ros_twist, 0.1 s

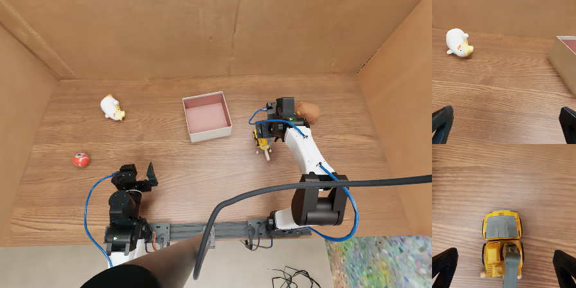R 385 -256 118, 42 5 -90, 13 -99 1, 84. L 227 255 150, 96 5 -29, 7 -100 6, 93. Camera 5 -16 893, 38 -3 -92, -4 -100 1

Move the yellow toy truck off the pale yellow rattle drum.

right_twist: {linear: {x: 0.031, y: -0.002, z: -0.014}, angular: {x: 0.01, y: 0.04, z: 0.00}}
right_gripper: {position: 0.084}
left_twist: {linear: {x: 0.000, y: 0.000, z: 0.000}, angular: {x: 0.00, y: 0.00, z: 0.00}}
left_gripper: {position: 0.093}
